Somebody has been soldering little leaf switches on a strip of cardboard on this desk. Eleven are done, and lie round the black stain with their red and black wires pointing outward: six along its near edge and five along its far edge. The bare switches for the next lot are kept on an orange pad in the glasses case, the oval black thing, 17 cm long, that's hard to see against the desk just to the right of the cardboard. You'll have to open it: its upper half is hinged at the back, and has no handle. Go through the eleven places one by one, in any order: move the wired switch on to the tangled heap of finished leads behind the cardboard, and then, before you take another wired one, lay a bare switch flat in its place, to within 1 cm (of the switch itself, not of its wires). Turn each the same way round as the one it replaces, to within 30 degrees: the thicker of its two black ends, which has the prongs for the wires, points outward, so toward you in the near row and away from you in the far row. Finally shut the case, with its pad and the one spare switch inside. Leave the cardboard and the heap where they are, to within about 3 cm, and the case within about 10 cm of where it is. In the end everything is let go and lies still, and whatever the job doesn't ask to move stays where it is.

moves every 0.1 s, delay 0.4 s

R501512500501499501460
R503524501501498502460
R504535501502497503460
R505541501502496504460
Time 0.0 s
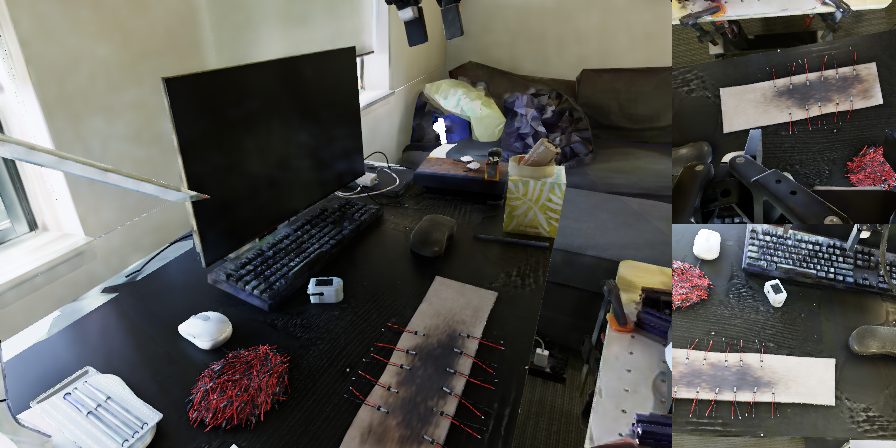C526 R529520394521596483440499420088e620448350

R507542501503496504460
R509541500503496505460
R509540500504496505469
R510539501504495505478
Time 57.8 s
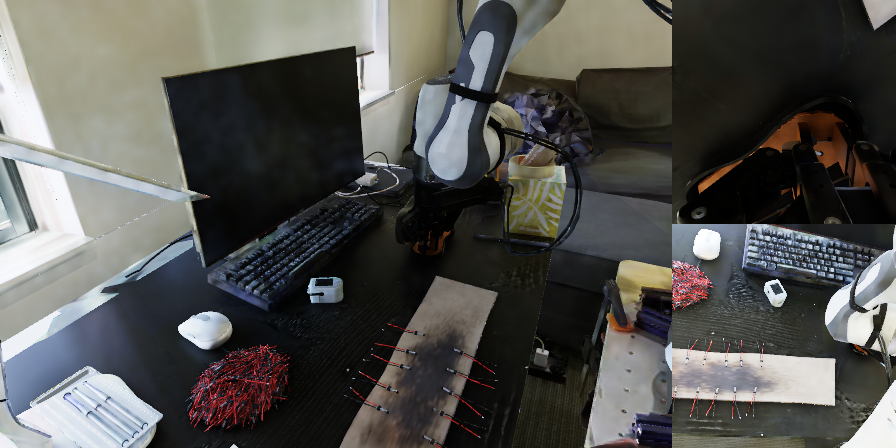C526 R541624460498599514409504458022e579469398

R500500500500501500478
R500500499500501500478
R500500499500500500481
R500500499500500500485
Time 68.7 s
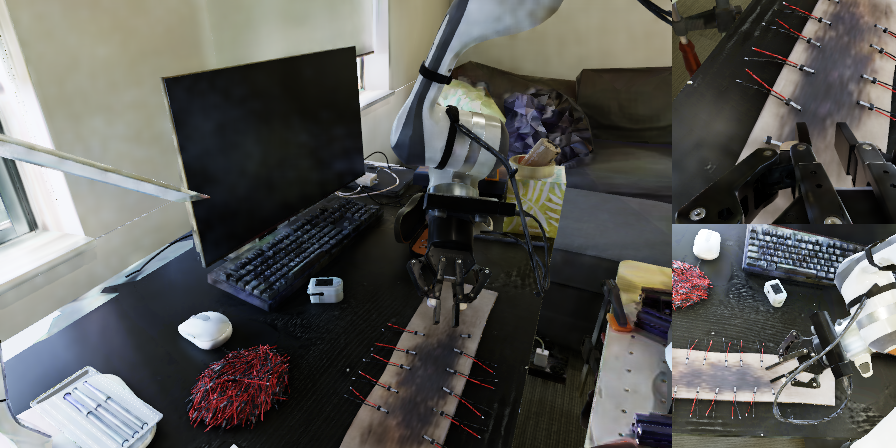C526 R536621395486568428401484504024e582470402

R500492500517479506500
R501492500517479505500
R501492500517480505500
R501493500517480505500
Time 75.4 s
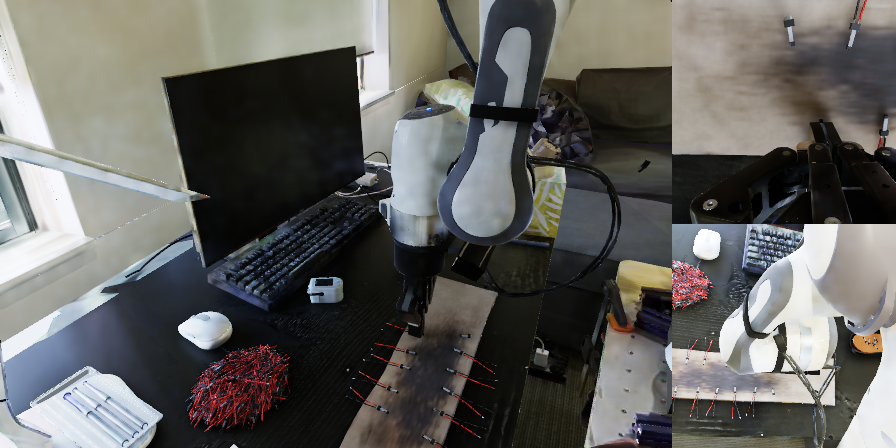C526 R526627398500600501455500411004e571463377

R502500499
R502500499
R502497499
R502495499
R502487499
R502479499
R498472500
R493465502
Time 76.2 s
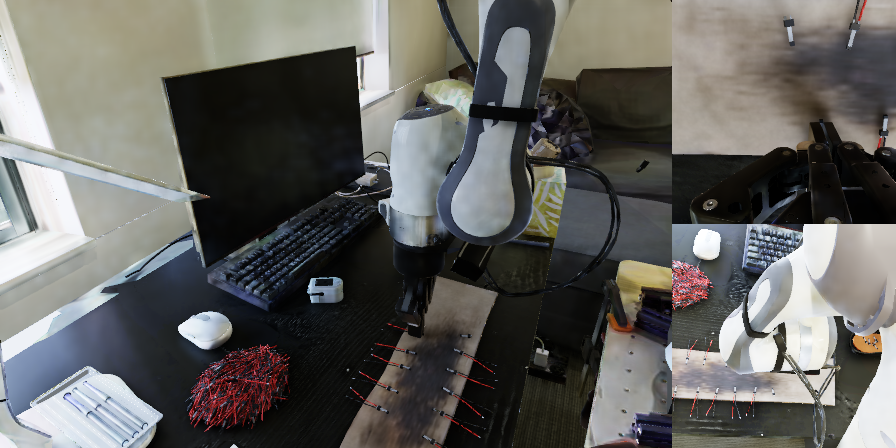C526 R526627398501600500455501410004e572462377

R492469502
R495475501
R498482500
R500487500
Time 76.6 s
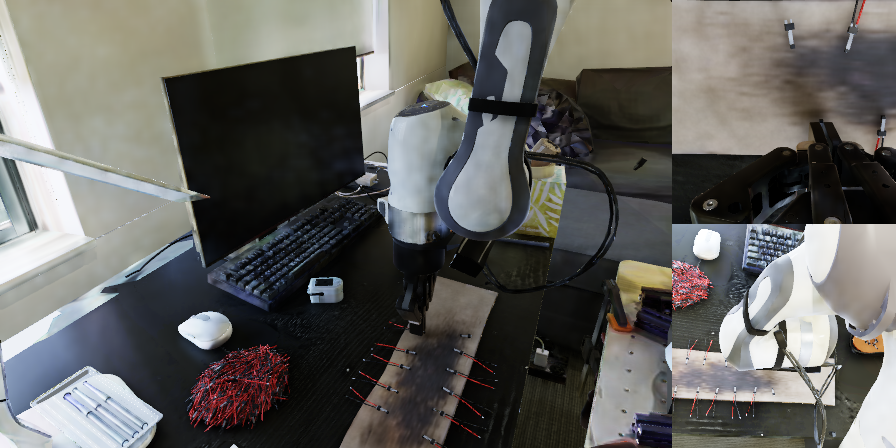C526 R526624398503600500456501410004e573461376

R501489499
R501489499
R501490499
R502492500
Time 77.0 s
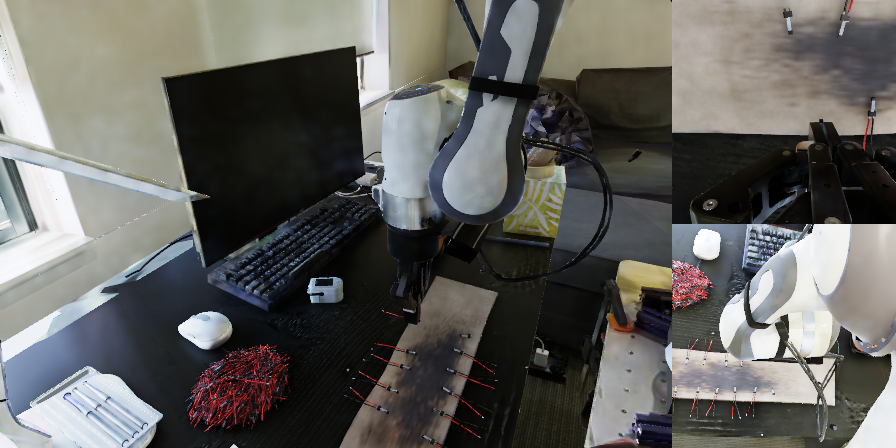C526 R524621399502600500456501410004e577459374

R503495500
R504498500
R503500499
hold
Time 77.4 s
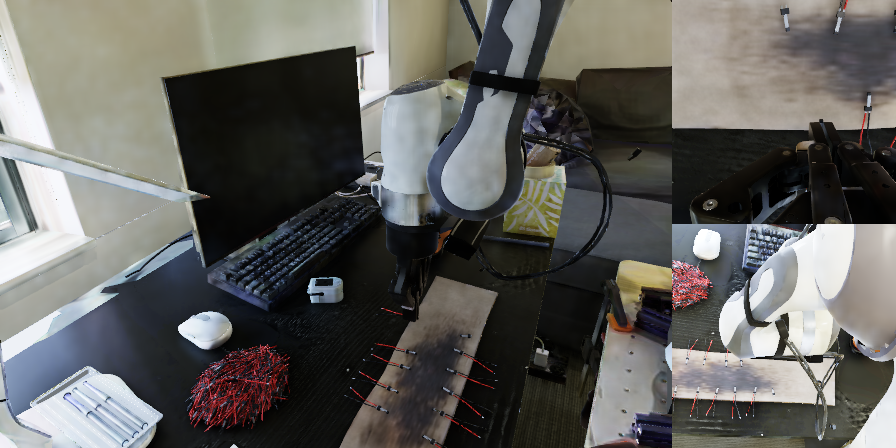C526 R523619399501600500455501411004e578458373

hold
R498501501
R498501501
R498501501
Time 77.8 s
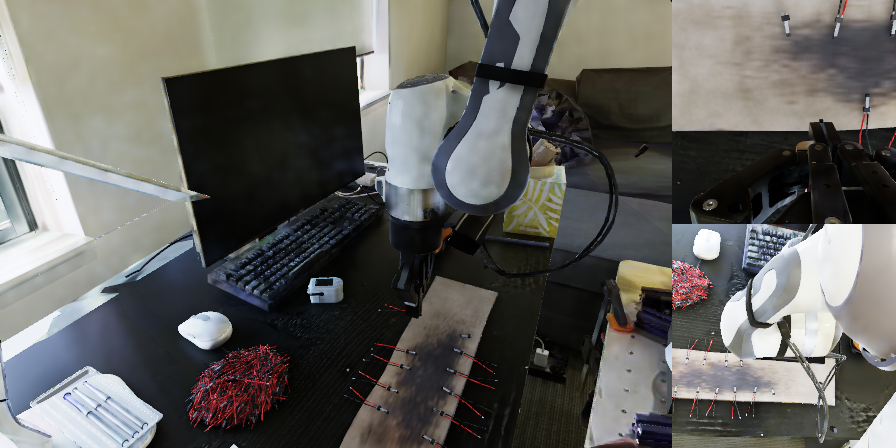C526 R525618398501600500454501411004e580457373

R498501501
R498501501
R498501501
R498501501
R486500496500499501495
R474499491
R463498487500498501495
R458498483
R457500482500500500495
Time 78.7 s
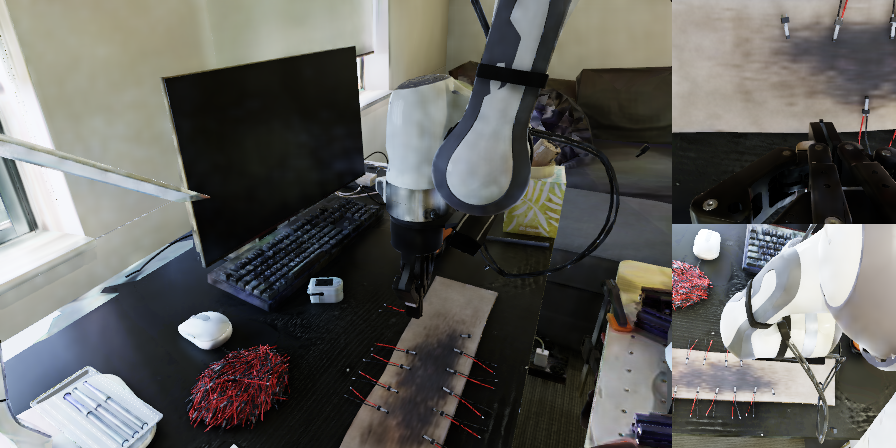C526 R524618398501600500455501411004e579457373

R457502482
R458503482500501499495
R458503483
R458504483500501499495
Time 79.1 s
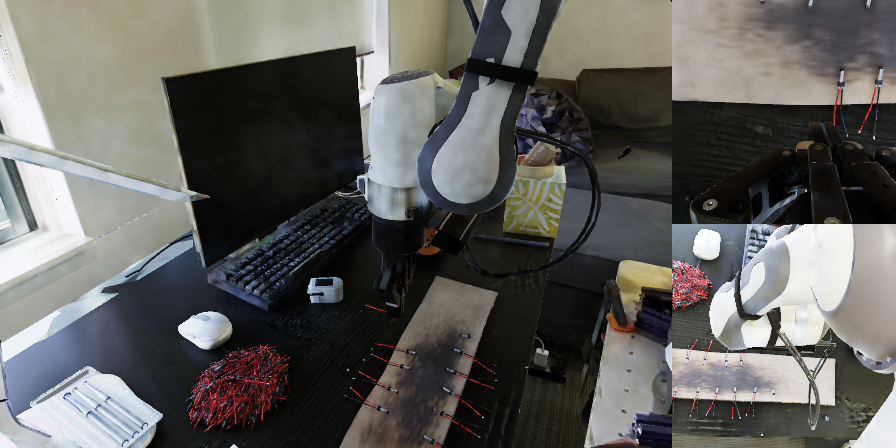C526 R514615394498600501458500409004e578458371

R457505484
R458507484501501499495
R458509484
R458510484501500499496
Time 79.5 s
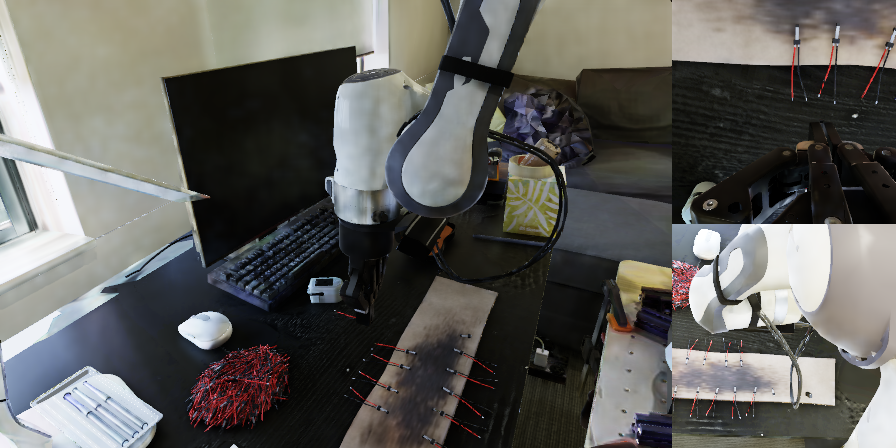C526 R502614389497600501460499408004e574459370

R457511485
R457511486
R457511487502500498495
R457512487
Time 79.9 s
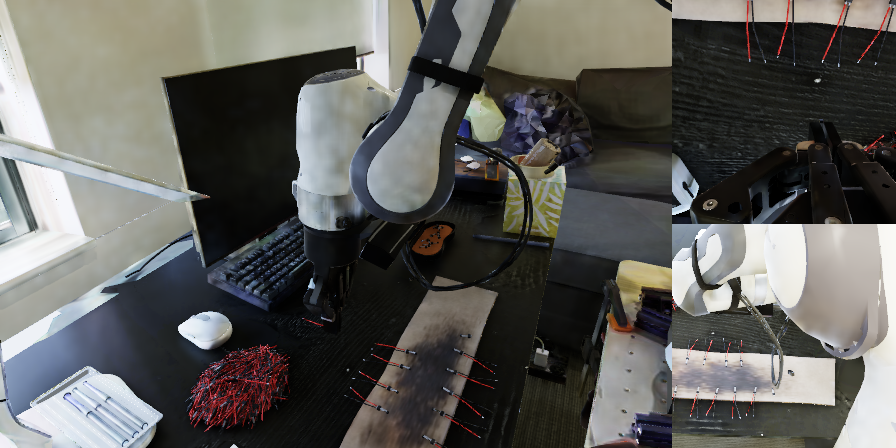C526 R490613383495600500461498408004e569462368

R457514487503500499496
R458516488503500499495
R462518489503501499496
R469518493503501498495
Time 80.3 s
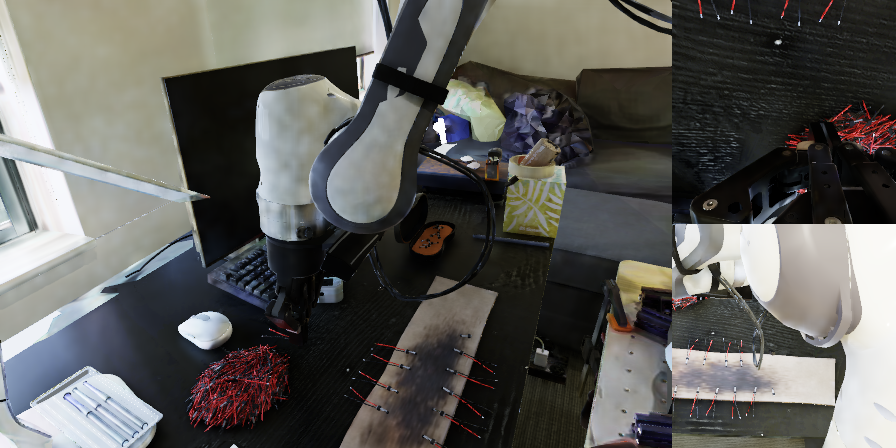C526 R478613378494600500462498407004e563466367

R480518498503501498496
R489518502503501498495
R495517505503502498496
R498515506503502498496
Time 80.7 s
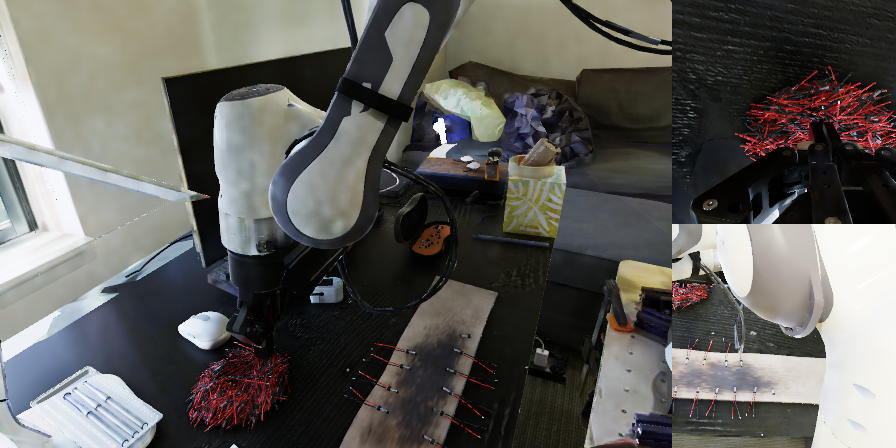C526 R467615373493600500464497407004e558471366

R498512506503502498521
R498509506503502498522
R498508506503502498520
R499508506503502498511
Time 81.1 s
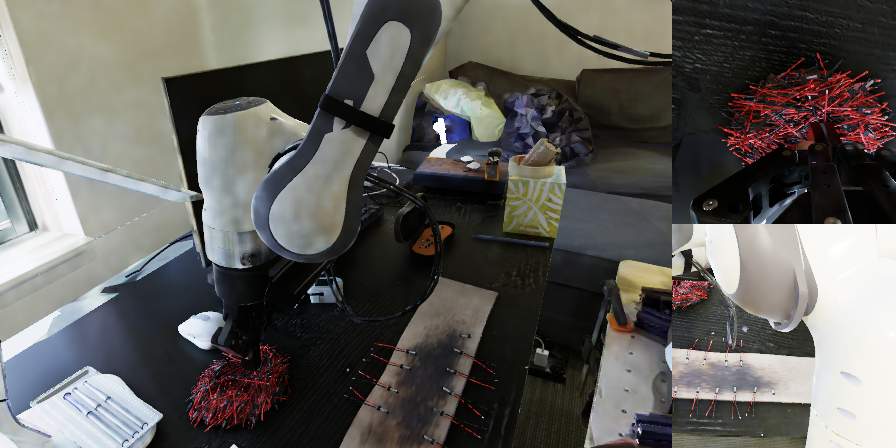C526 R465618372494600500464497407004e555474366

R499508506503502498500
R499507505503501499500
R499505503
R499503500
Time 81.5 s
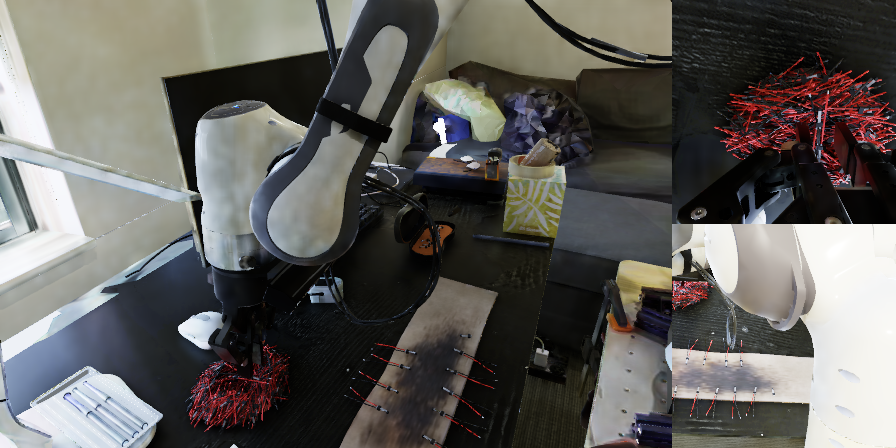C526 R464618373494600500464498407026e554475366

hold
hold
hold
R501499501
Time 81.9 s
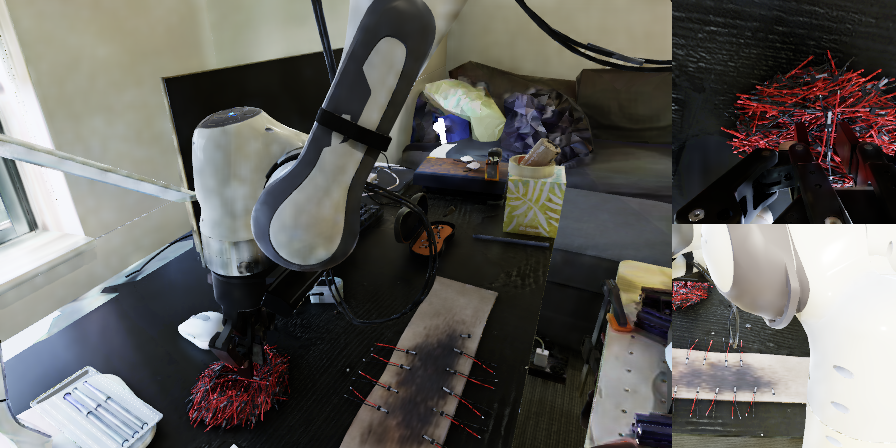C526 R464620374495600502463500407026e553476366

R501499501
hold
R501494500
R501490500
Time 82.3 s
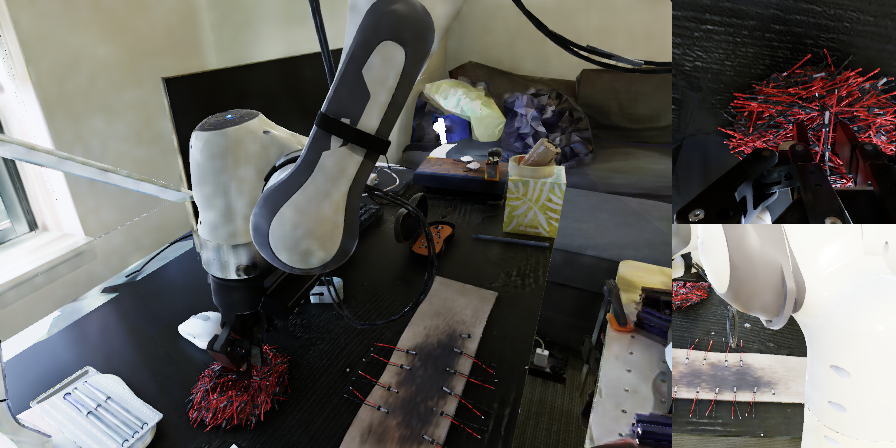C526 R464620374495600503463501407026e553476365

R501482500
R502476500
R503478499
R504483499
R505490498
R506495498
R507496497
R506496497
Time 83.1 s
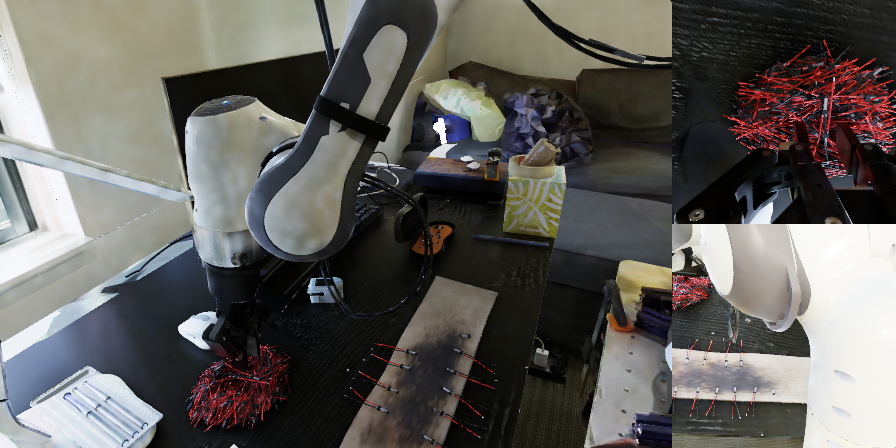C526 R463616374494600503463501407026e554474365

R506496497
R505497498
R503498498
hold
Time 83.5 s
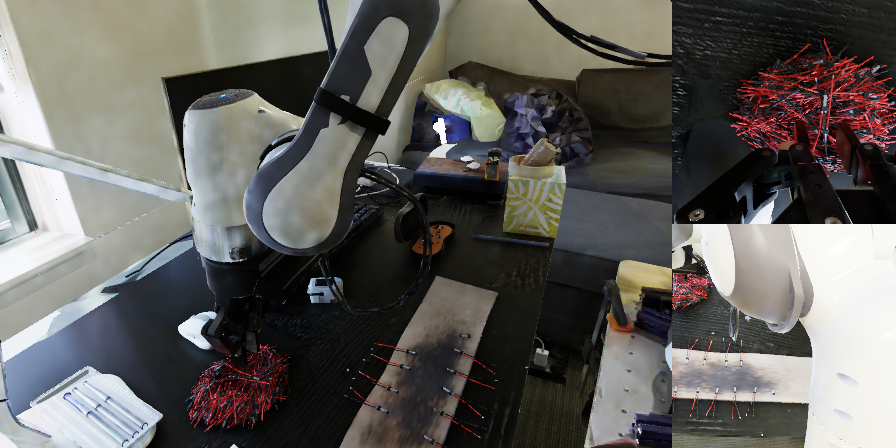C526 R463615375495600503463501407026e555473365

hold
hold
hold
hold
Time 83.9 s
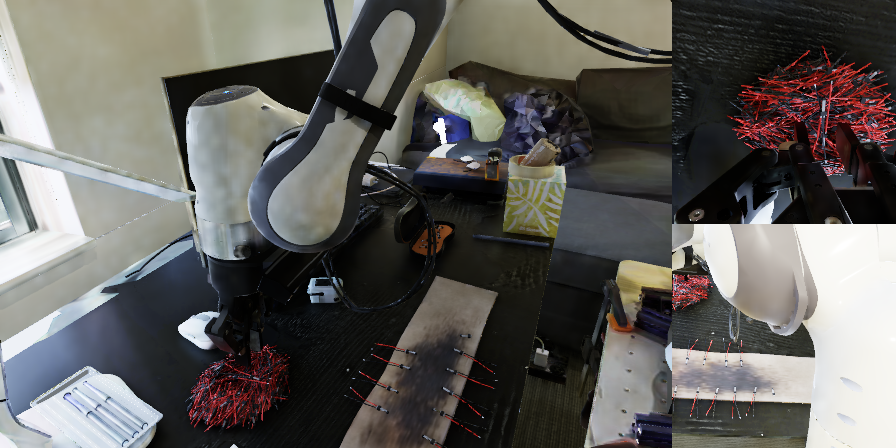C526 R464614374495600503463501407026e556472365

hold
hold
hold
hold
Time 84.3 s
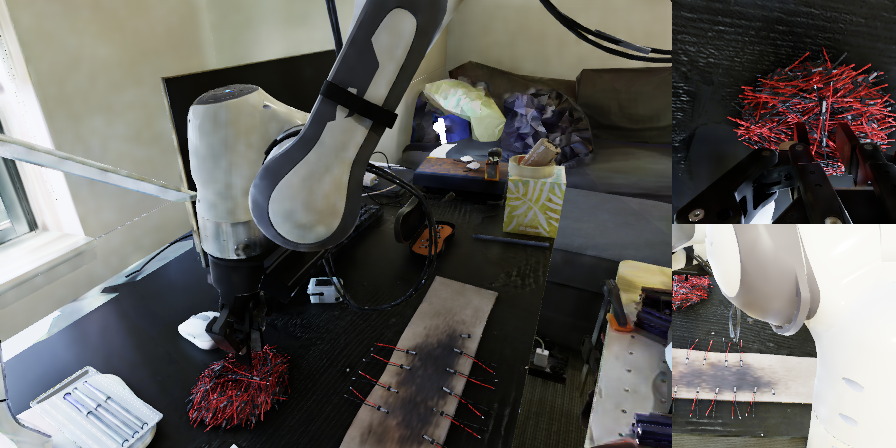C526 R464614374495600503463501407026e556472365

hold
R499501502e499501501
R500500507e500501503
R502499516500499499500e501500506
R505498526499497499500e503499510
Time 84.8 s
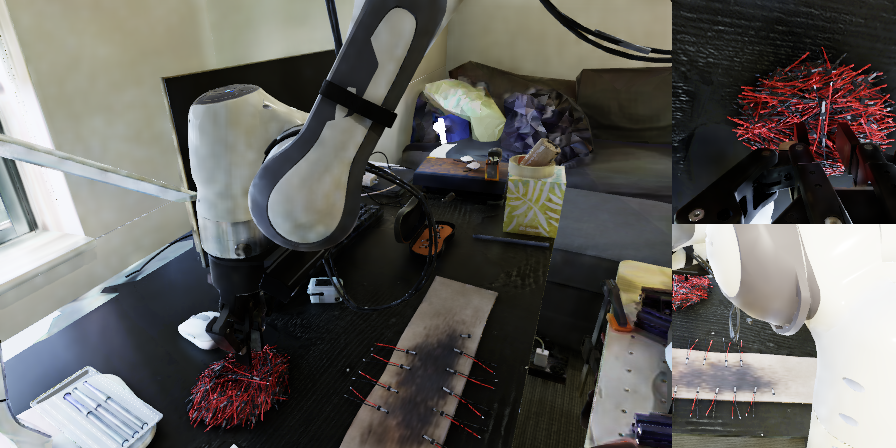C526 R464614374495600503463501407026e556472365

R508496537499496499500e505497514
R512494546499494499500e508496517
R516492553500493499500e511494519
R521490558499492499500e514492520
R526488562499492499500e516491521
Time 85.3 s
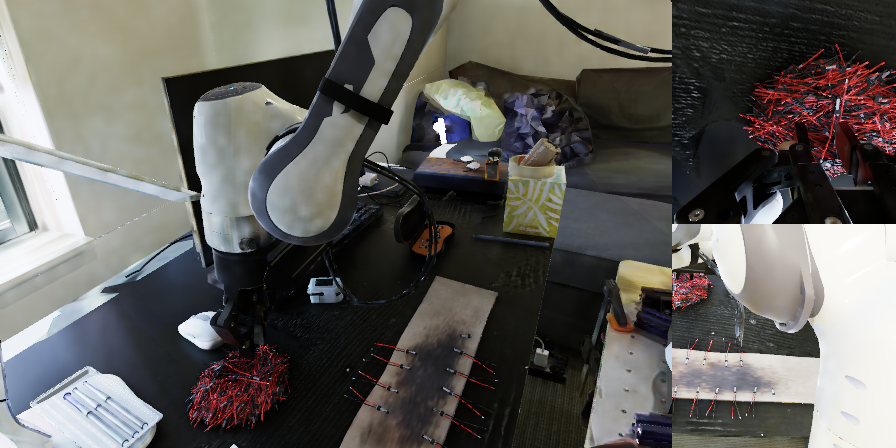C526 R465614380495600502465500406026e557472368

R531487566499491499500e519490522
R536487569499490499500e521489522
R541486570499489499500e523489522
R546486570498489500500e525488521
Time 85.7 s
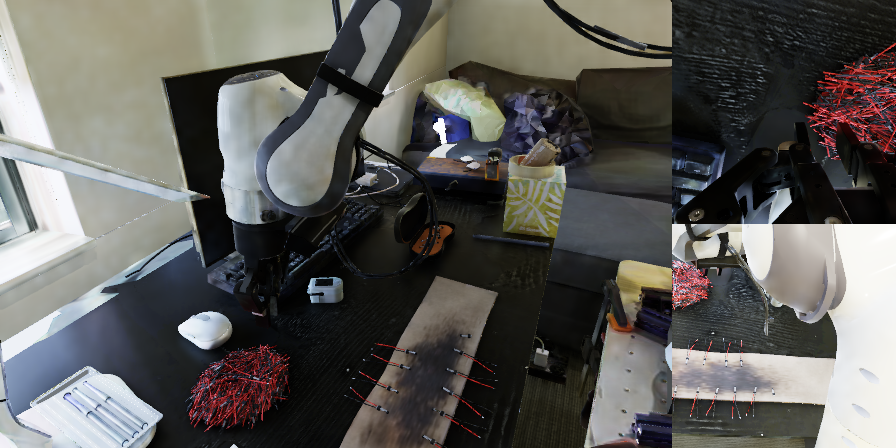C526 R470613397496600500472499404026e559471374

R550486569498488501500e526488520
R553486567499488501500e528488519
R557485566499488501500e529488517
R559485562499488502500e529488515
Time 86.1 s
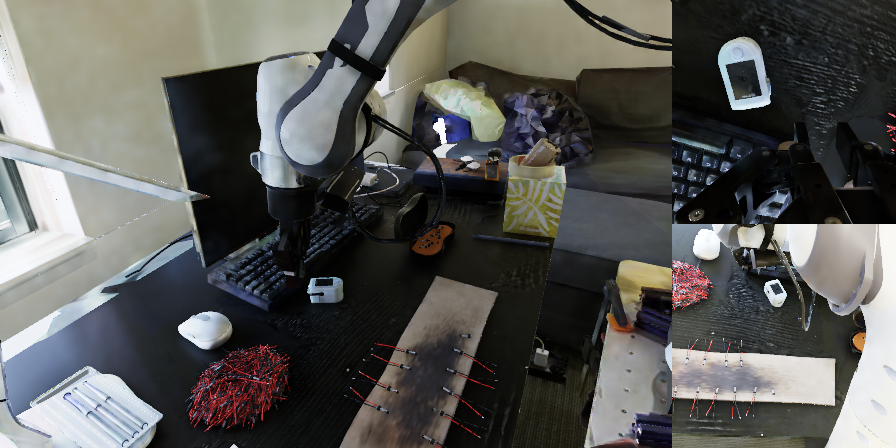C526 R480610420496600498482498402026e565469382

R560485558499488503500e529488513
R561485554500488503500e529489511
R562486550500488503500e529489509
R562486546500488503500e528490507
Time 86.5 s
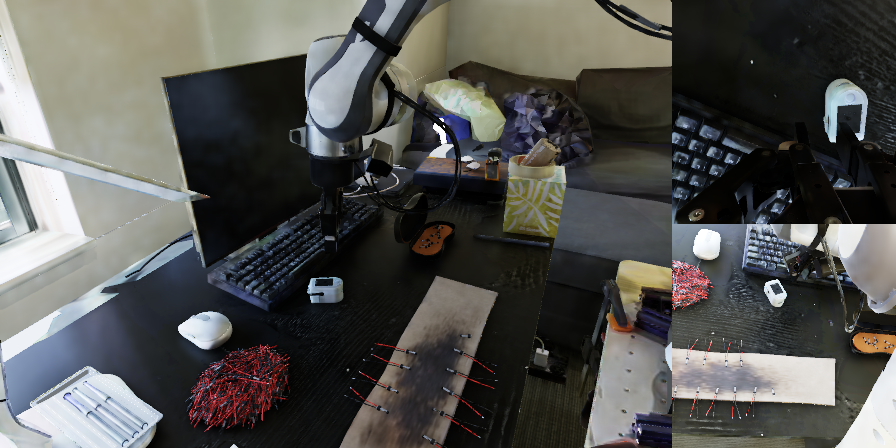C526 R496606442494600496494495400026e573467389

R560487541500489503500e527490505
R557487536501490503500e525491504
R554488531501491503500e523491502
R550489526502491503500e521492500
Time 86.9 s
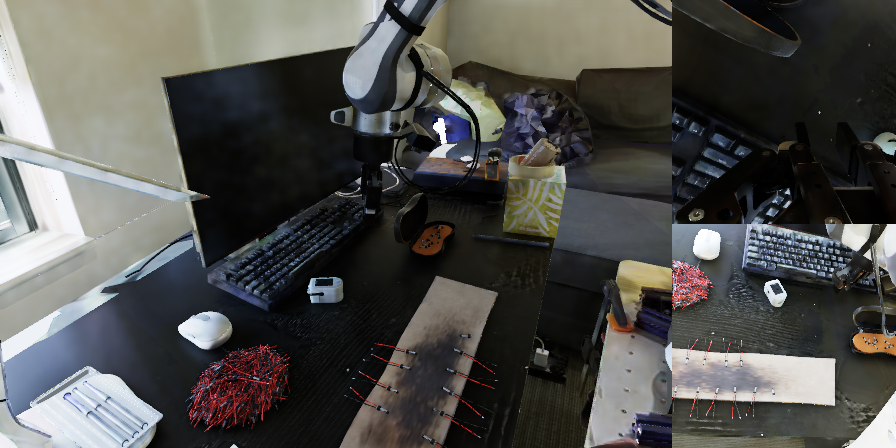C526 R514603459491599494507494400026e581464393

R545489522502492503500e519492499
R539490518502493503500e516493498
R533491513501495502500e513494497
R525493509501496502500e510495497
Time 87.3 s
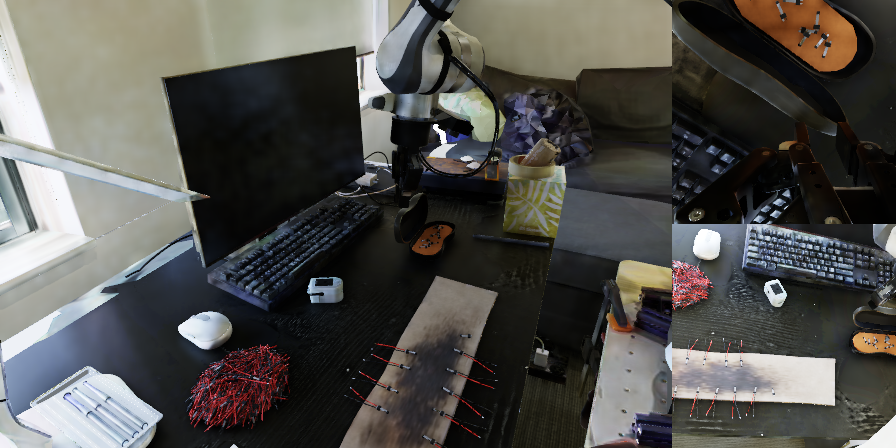C526 R531601470488599493517495402026e588463396

R517494506e507496497
R510495503e504497497
R506496500
R503496499
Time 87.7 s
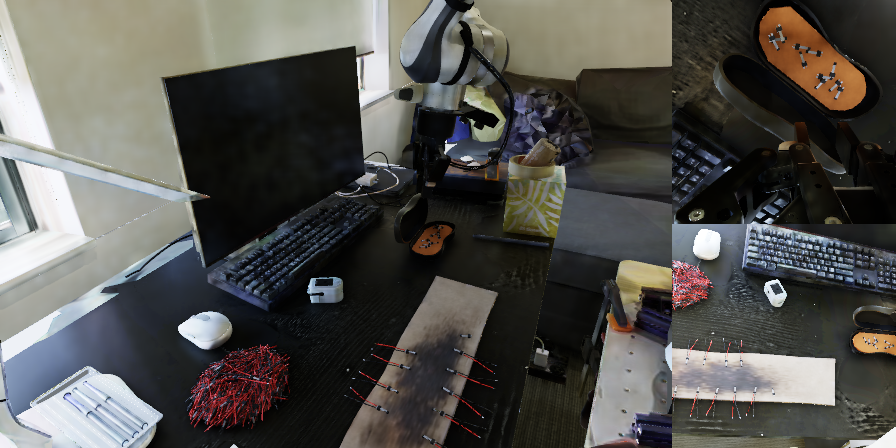C526 R541599476485599493523497403026e592461397

R503496499
R503496500
R503496500
R503497500
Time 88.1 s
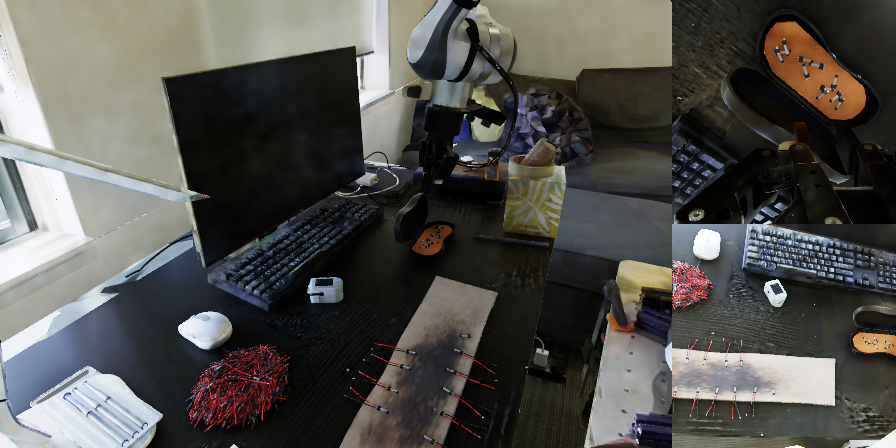C526 R543599477485599493525497403026e594461396

R503498500
R502499500
hold
hold
hold
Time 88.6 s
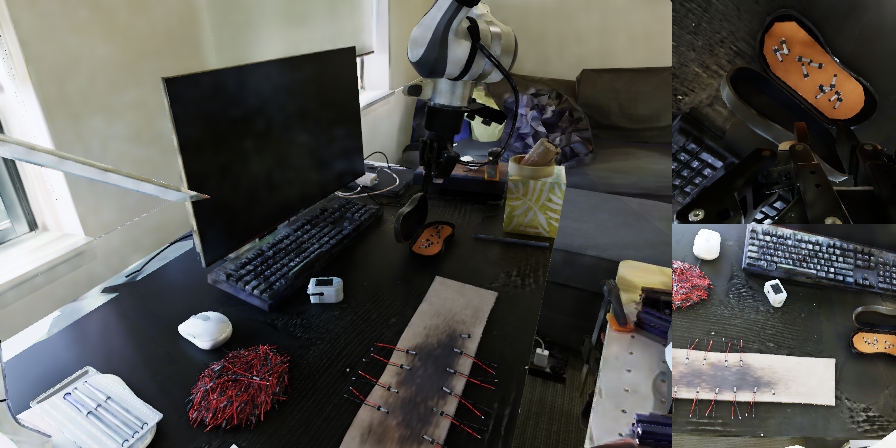C526 R544598476485599494525498403026e594461396

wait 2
R499513500500500502488
R499525500499500504488
R499536501499500506491
R499545505500501506500
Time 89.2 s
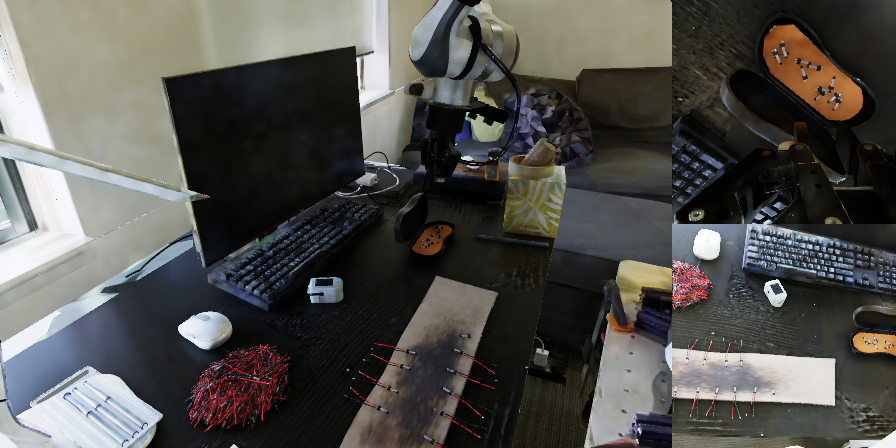C526 R544598476485599494524498403026e594461396

R499547508500501507500
R498544508501501506500
R496537509501501506500
R495530510502501504500
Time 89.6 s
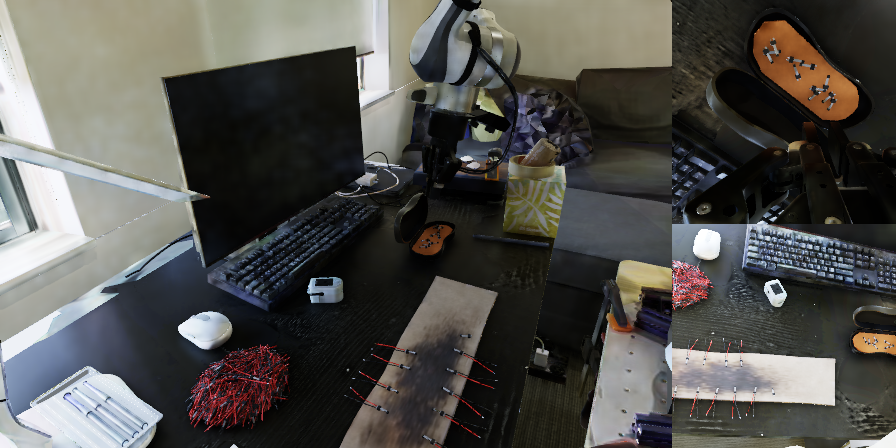C526 R544603474481598491524496403014e594462398

R493524511502500503500
R492520512502500502500
R491518513502500502500
R492517513503501502500
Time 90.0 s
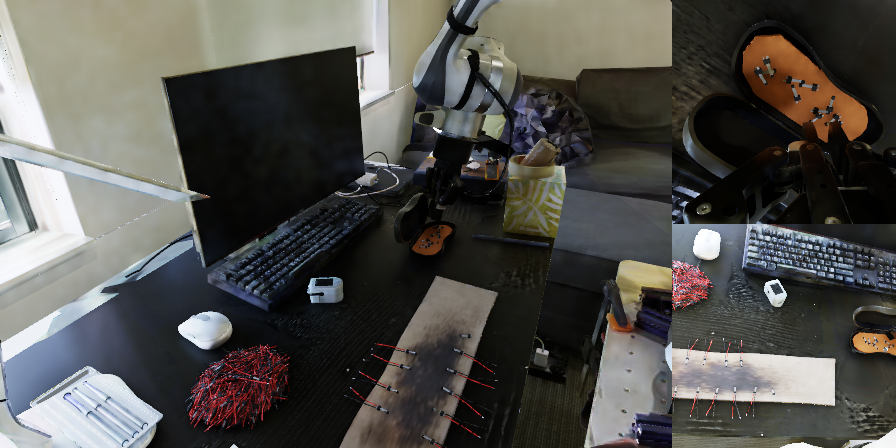C526 R545614473476597489524495403014e593467404

R493516513503501502500
R493515512503501502500
R493515512502501502500
R493513512
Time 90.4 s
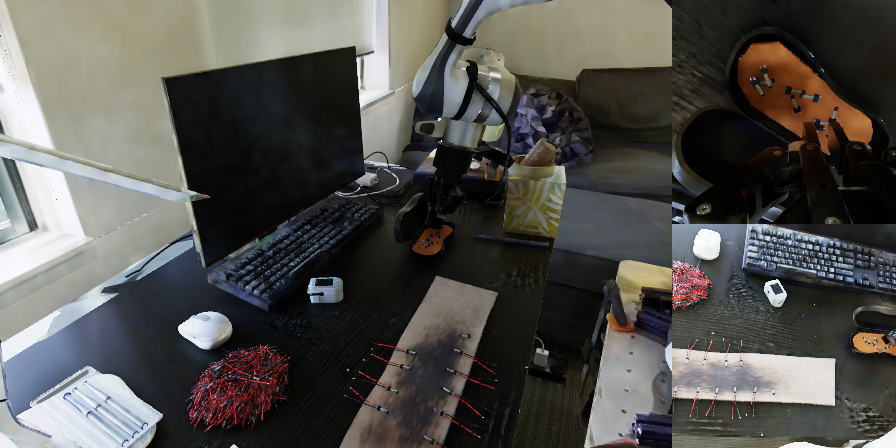C526 R545618473476597489524495403014e592469407

R493512512
R494510512502501502500
R494508512503500502500
R494507512503500502500
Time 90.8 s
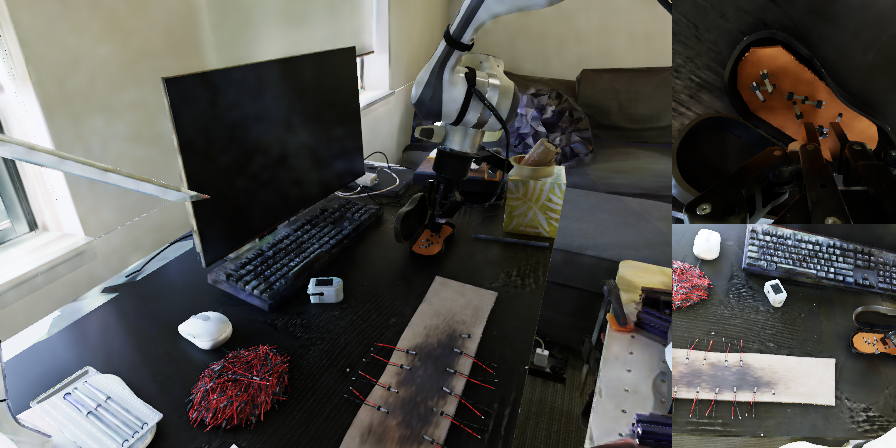C526 R545620473476597489524495403014e592470408

R493507512502501502500
R493507511
R495507510
R497506507
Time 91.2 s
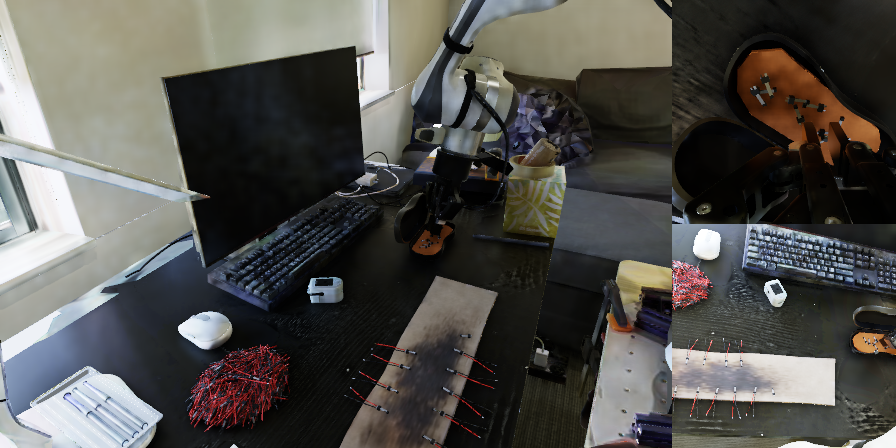C526 R545620473476597490524496403014e592471409

R498504504
R499501501
hold
R500498499
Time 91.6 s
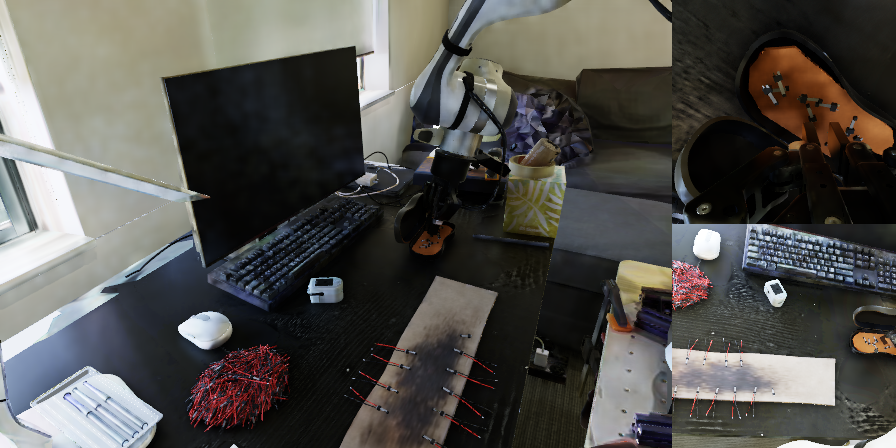C526 R544622476474596491523497403014e592472411

R500498499
R501498499
R501498499
R501498499
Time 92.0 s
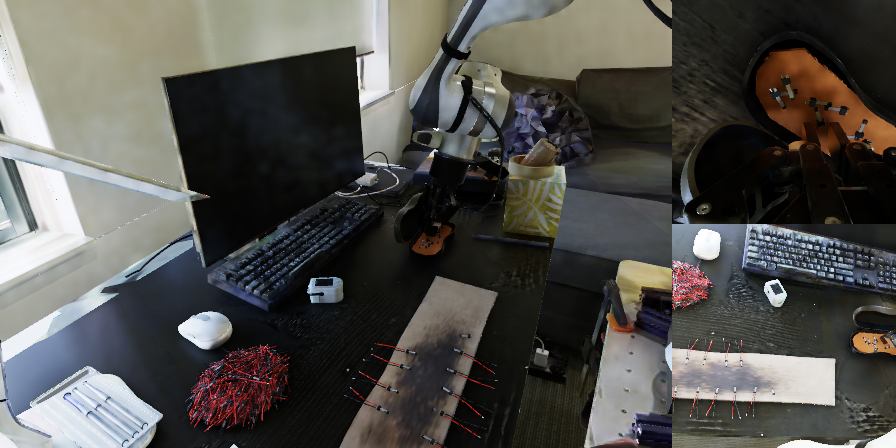C526 R543623476474596491523497403014e592473412

R501498499
R501498499
R501498499
R501500499
R501501499
R501502499
R501503499
R501504499
R501505499
R501505499
R501506499
R501506499
R501507499
R501507499
R501507499
R501506499
R501506499
R501506499
R500504499
R500502500
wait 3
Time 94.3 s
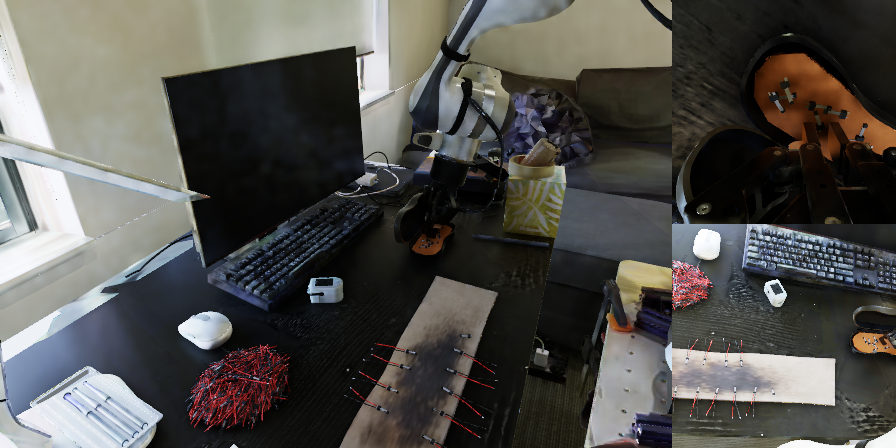C526 R544624476474596491523497403014e592474412

R499502500
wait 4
R499502500501500500486
R499502500501500500486
R500502499500500500489
R500501498500499500494
R500501498500499500494
R500501498500500500494
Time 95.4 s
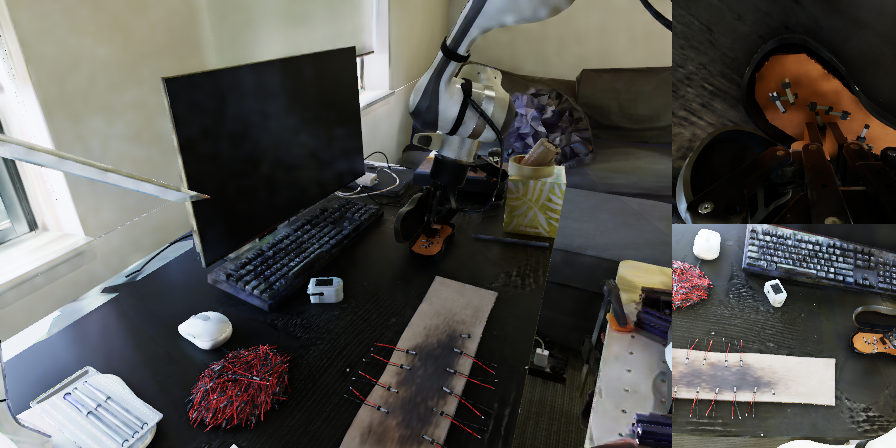C526 R543624477474596492523498403006e592474412

R500501498
R500501498
R500501498
R500501498
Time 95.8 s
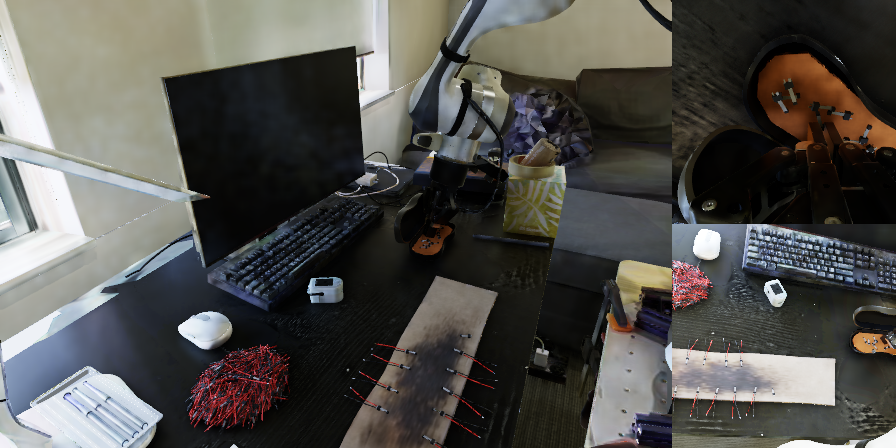C526 R543624477474596492523498403006e592474412

R500501498
R500501498
R500501498
R500501498
R500498498
R500495498
R500487498
R500479498
R500463498500500498494
R501446498500500495494
R503433497500500493494
R506425494500500491494
R509423492500501491494
R512424489499502490494
R515444488499502492494
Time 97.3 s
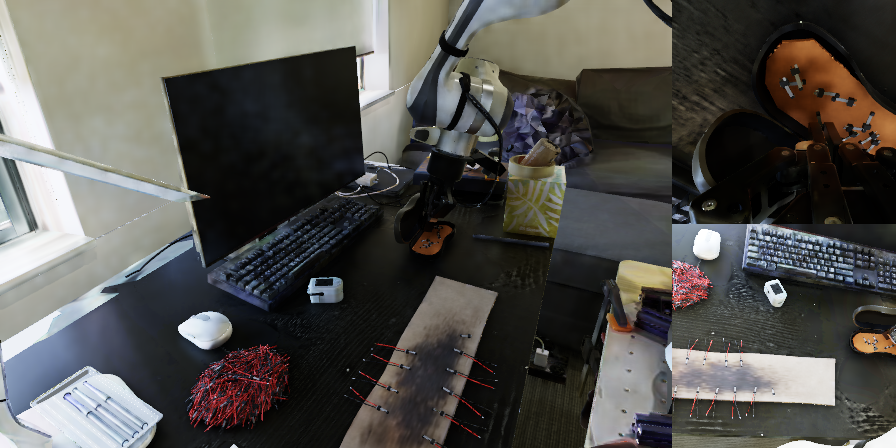C526 R541617478476597494524500403006e592470408

R516462488498502494494
R516479488498502495494
R516488489497502495494
R515490491497502496494
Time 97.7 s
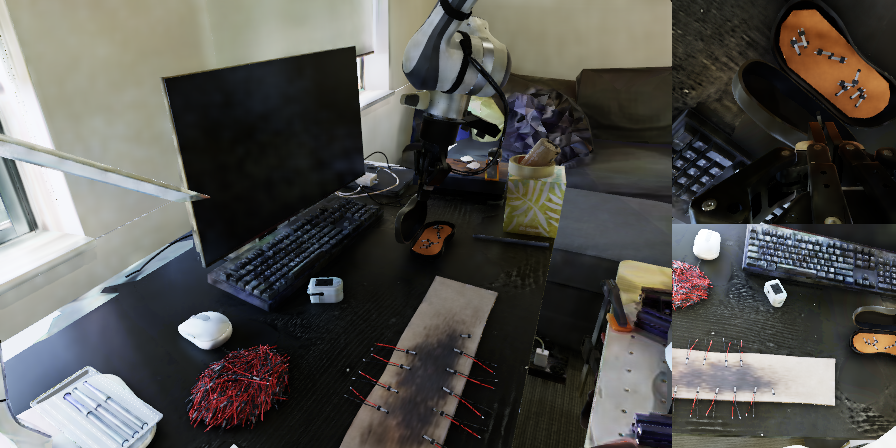C526 R540599479481598496526501403006e592463399

R513489492498502496494
R511488494499502497494
R507489495
R503492496
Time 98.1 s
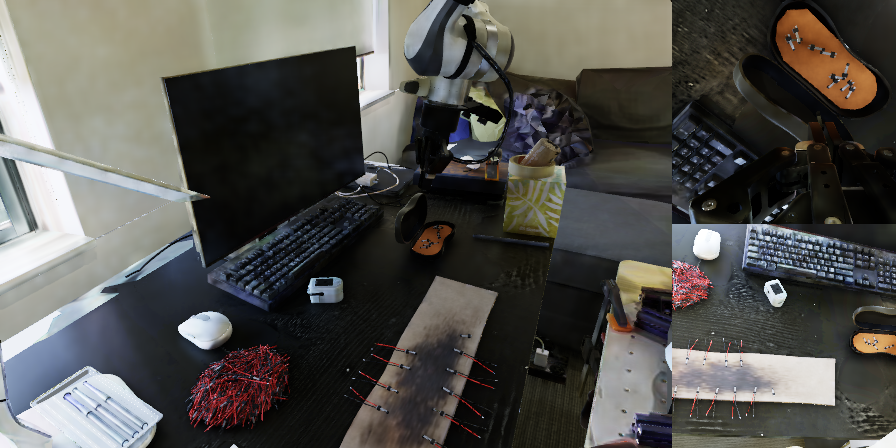C526 R541597478483598495525500403006e594461396

R501497497
hold
R500503501
R499503502
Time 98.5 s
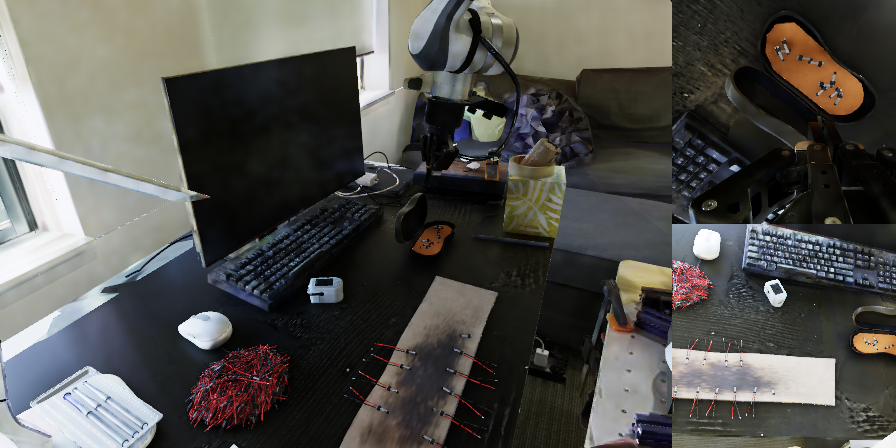C526 R544594477485599494524498403006e594459394

R499502503
R499502503
R499502503
R499502503
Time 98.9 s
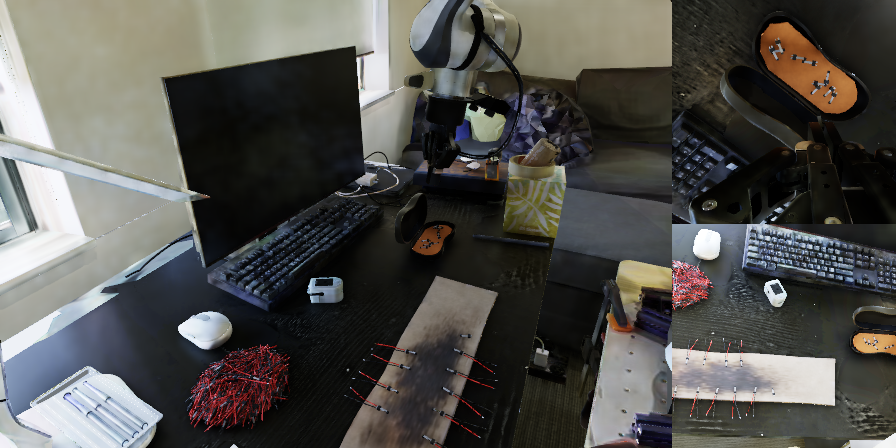C526 R544593476486599494524498403005e595459393

R499502503
R498502503
R498503502e498502503
R495504499500502500495e497502502
R492506494500503499495e496502501
R487508488499506498495e494501499
R484510481499508497495e492500496
R481513473500510496495e491500494
R480515467500512496495e490499491
R479517462501514496495e489498489
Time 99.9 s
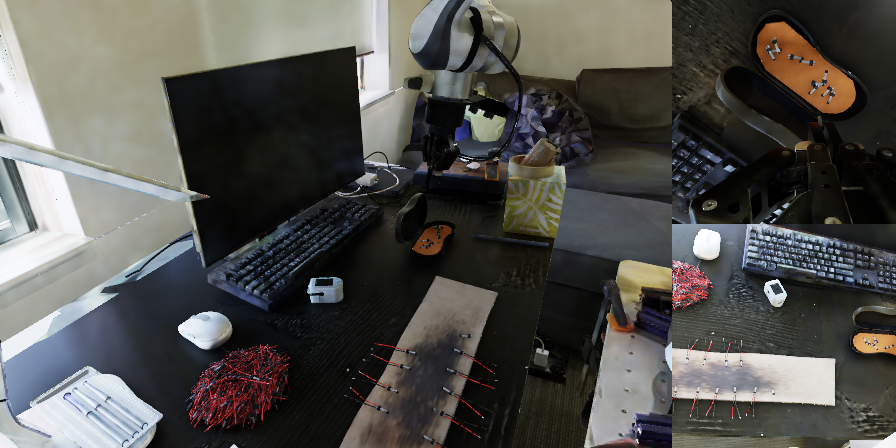C526 R543595474486599493521496402005e594459393

R479518457501515495495e489498487
R480518454501516495495e489497486
R481518451502517495495e489497484
R483517448502517495495e490496483
